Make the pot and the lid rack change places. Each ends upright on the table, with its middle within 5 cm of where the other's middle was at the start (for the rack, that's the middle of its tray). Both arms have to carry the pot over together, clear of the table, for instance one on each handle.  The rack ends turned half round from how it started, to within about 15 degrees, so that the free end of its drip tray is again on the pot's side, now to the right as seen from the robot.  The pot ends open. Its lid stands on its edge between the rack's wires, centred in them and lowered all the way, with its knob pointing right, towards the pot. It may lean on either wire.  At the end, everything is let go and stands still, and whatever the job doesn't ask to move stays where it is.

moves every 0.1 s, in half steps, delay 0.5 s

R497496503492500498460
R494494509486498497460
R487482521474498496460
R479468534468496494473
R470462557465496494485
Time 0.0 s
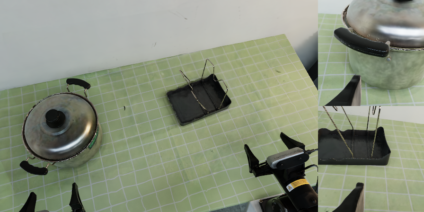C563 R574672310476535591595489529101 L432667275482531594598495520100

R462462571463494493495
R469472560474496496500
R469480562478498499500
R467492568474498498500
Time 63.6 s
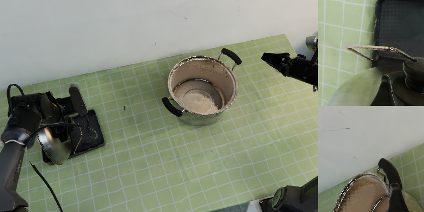C563 R583660374433534566562575523041 L431672326498596529540527413052

L459436431519482505500
L464458444514482503500
L469474458510486502500
L477482466508488502500
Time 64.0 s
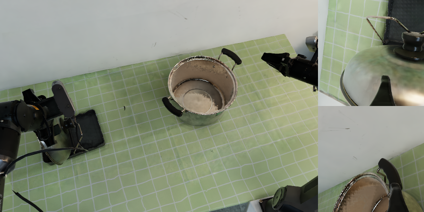C563 R583660374433534566562575523041 L428653319494590542543541419052

L484484473506492501500
L487484478506492501500
L488486483506494501500
L490488483503494503500
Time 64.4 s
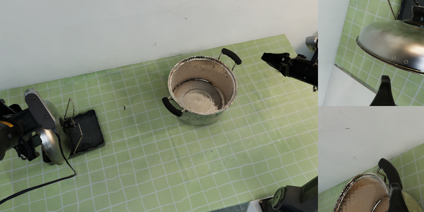C563 R583660374433534566562575523041 L421642309487585552549551430052

L489490485503494503500
L487490485506494501500
L487490485505494503500
L492490490
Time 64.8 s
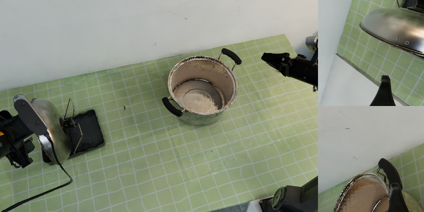C563 R583660374433534566562575523041 L418640305484583553553553434052

L497490495
L499490498
L499492498
L499492498
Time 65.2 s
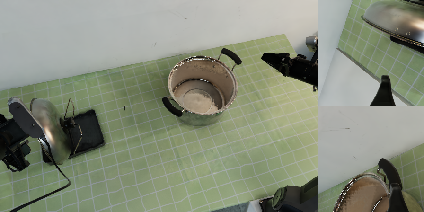C563 R583660374433534566562575523041 L416640304482583553554554436052

L499492498
L499492498
L500496500
hold
hold
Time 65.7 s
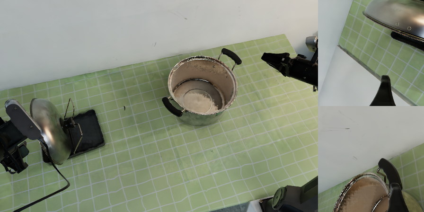C563 R583660374433534566562575523041 L415639303481582554555554437052

hold
hold
hold
hold
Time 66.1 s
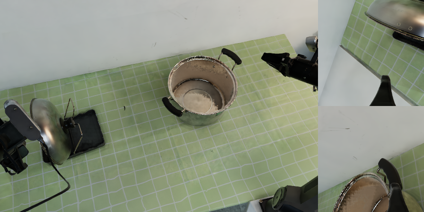C563 R583660374433534566562575523041 L415639302480581555555556438052

hold
hold
hold
hold
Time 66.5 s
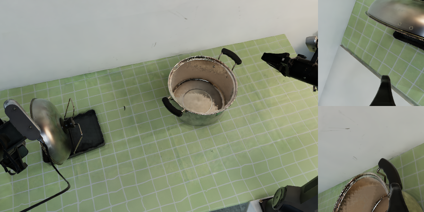C563 R583660374433534566562575523041 L415638302480581555555556438052

hold
hold
hold
hold
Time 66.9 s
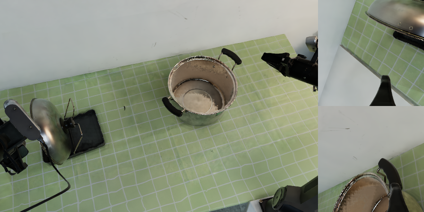C563 R583660374433534566562575523041 L415639302480581555555556438052

done
